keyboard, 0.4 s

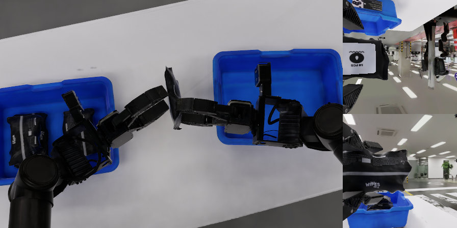R 8 864 261, -99 0 12, 0 100 0, 66. L -6 866 295, 82 -2 56, -2 -100 -1, 91. Camera 1060, 0 96 28, 100 0 0

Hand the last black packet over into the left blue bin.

R> x7 L> d7 w5
